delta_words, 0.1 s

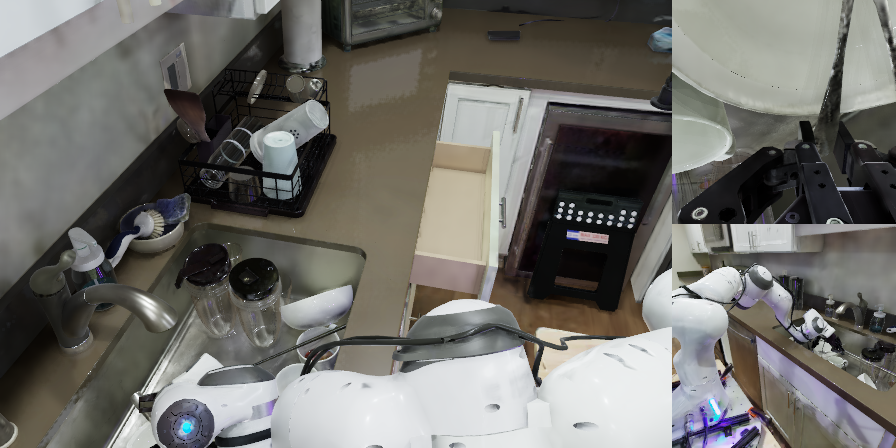R -294 887 573, -31 73 61, -95 -19 -25, 19. Camera 764, 0 64 77, 100 0 0

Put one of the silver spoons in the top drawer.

R left 5 down 4 away 1 ccw 1 tipleft 1 close 19
